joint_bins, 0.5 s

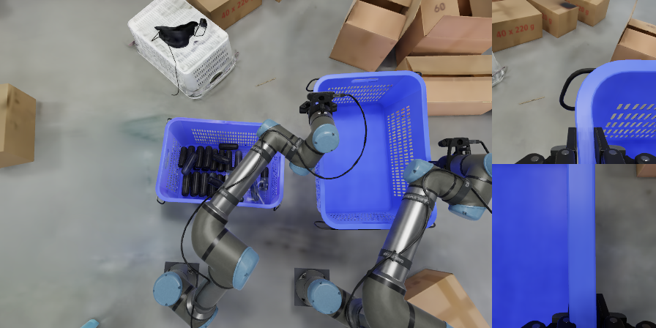R joints -116 -96 -82 -79 99 -30, 497 -652 555, 30 3 -95, 7 -100 -1, 18. L joints -125 -129 -49 -46 113 -32, 724 -240 608, 79 -8 -61, 2 -99 16, 18. Camera 194 1 1549, 27 2 -96, 4 -100 -1

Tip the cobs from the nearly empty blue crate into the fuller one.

127 111 92 180 127 131 0 128 104 112 168 125 133 1
